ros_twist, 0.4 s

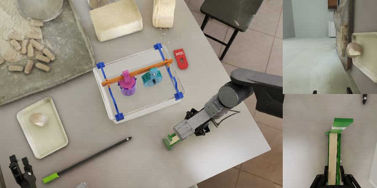R 303 -196 54, -4 34 -94, 98 18 3, 24. L 395 328 116, 100 8 1, 1 -1 -100, 68. Camera 181 27 968, 30 -12 -94, -38 -93 0

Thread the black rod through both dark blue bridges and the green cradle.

right_twist: {linear: {x: -0.002, y: 0.000, z: 0.034}, angular: {x: 0.00, y: 0.00, z: 0.01}}
right_gripper: {position: 0.025}
left_twist: {linear: {x: 0.000, y: 0.000, z: 0.000}, angular: {x: 0.00, y: 0.00, z: 0.00}}
left_gripper: {position: 0.068}
